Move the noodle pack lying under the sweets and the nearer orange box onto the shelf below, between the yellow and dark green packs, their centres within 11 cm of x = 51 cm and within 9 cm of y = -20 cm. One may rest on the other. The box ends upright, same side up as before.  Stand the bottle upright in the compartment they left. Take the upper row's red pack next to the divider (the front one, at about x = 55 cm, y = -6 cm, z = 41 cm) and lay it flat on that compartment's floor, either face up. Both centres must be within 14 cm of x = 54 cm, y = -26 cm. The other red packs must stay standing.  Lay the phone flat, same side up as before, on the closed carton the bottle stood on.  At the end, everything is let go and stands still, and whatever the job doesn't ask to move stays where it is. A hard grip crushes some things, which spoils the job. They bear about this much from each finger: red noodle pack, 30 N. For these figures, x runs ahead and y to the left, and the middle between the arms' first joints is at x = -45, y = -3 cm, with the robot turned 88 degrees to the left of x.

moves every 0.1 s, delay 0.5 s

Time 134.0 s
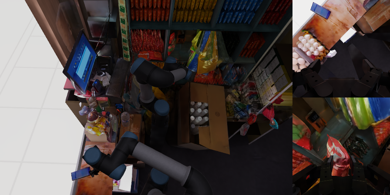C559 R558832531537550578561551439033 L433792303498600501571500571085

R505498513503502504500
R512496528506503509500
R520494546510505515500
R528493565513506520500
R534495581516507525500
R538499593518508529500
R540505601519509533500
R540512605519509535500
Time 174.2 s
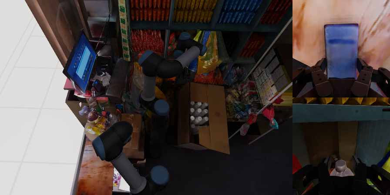C559 R581781574529521593596500470044 L419908359502600498449502586062

L531496500500496500490
L517498500
L508499500
L504499501
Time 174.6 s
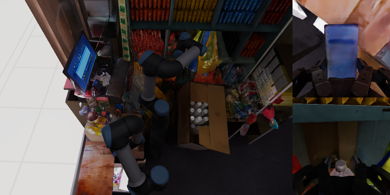C559 R581781574529521593596500470044 L443907365502600498441503580062

hold
hold
L500503507500499500490
L499513522500495501490
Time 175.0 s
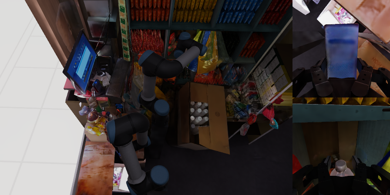C559 R581781574529521593596500470044 L452906365502600497437504578062

L499528543501490501490
L501546565501485501490
L505562582501481502490
L510574591501478502490
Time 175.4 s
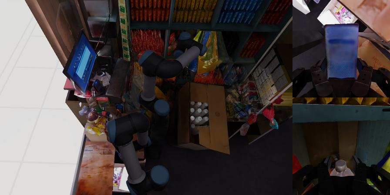C559 R581781574529521593596500470044 L453906365502600497437503578062

L515579590501477502490
L517575580501479501490
L515561561501484501490
L511543540501489501490
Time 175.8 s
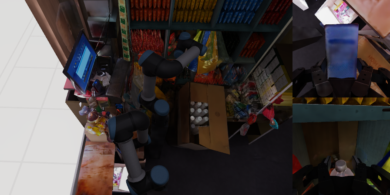C559 R581781574529521593596500470044 L453911374502600498432502573062

L507527523500494501490
L503515511500497500490
L501509505
L500505502
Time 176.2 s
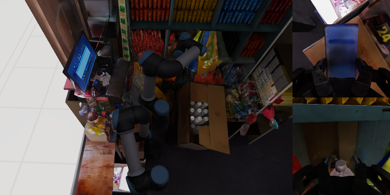C559 R581781574529521593596500470044 L456929395501600499420501559062

L500504500
L500503499
L500502499
hold
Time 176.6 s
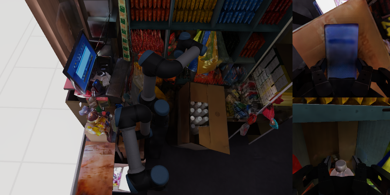C559 R581781574529521593596500470044 L458936402500600500416500554062

hold
hold
L500503500
L500506500
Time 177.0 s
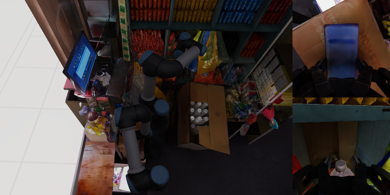C559 R581781574529521593596500470044 L459937403500600500415500553062

L499509500
L499512500
L499509500
L499507501
L500504501
hold
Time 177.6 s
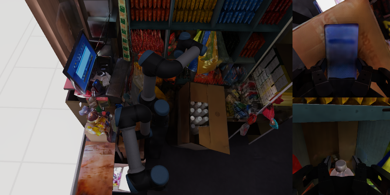C559 R581781574529521593596500470044 L459938403500600500415501553062

L500501501500500500518
L500500501500500500518
L500500501500500500518
L500500500500500500518
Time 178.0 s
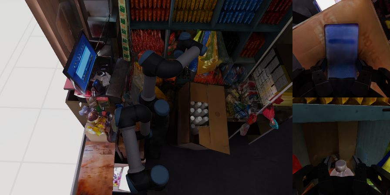C559 R581781574529521593596500470044 L459941402500600500416501553062

L500500500500500500518
L500500500500500500505
hold
hold
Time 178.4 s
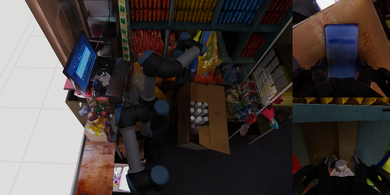C559 R581781574529521593596500470044 L459941403500600500416501553062

hold
hold
hold
hold
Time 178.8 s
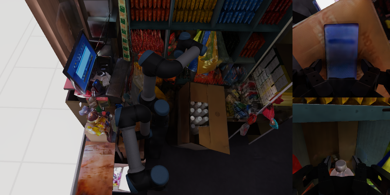C559 R581781574529521593596500470044 L459941403500600500415501553080

hold
L500494499
L501488498
L501482497
L501477496
L502475496
L502475496
L502474497
L502474497
L502474497
L502473497
